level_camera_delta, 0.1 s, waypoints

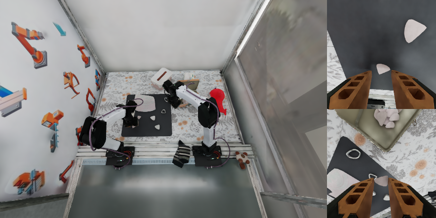R 63 847 499, 1 99 13, 66 9 -74, 26. L -252 930 367, -1 100 -2, 99 1 12, 38. Camera 954, -1 88 48, 100 2 0

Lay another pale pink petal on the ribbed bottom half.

R585475547525568508496 L503504506502499500499
